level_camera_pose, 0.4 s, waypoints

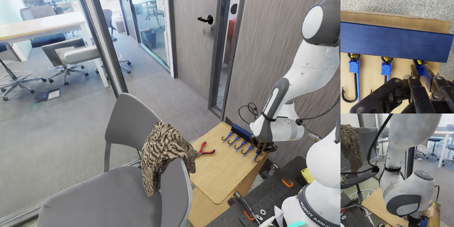R 414 802 530, -4 100 -3, 71 1 -71, 14. Camera 840, -6 67 74, 100 9 0
R603701382496600497571501429014

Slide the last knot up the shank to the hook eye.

R603698382496600498569501428031
